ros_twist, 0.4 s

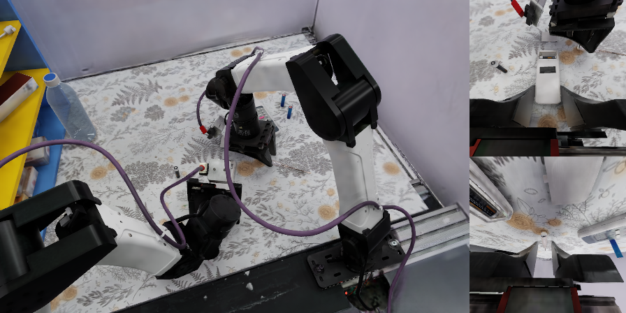R 291 -218 21, -13 -17 -98, 79 -61 0, 31. L 227 -72 22, 85 -38 -37, -41 -91 0, 55. Camera -137 3 702, 55 -17 -82, -31 -95 0

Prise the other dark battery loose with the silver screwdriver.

right_twist: {linear: {x: -0.001, y: -0.002, z: 0.000}, angular: {x: 0.00, y: 0.00, z: 0.00}}
right_gripper: {position: 0.030}
left_twist: {linear: {x: 0.000, y: 0.000, z: 0.000}, angular: {x: 0.00, y: 0.00, z: 0.00}}
left_gripper: {position: 0.040}
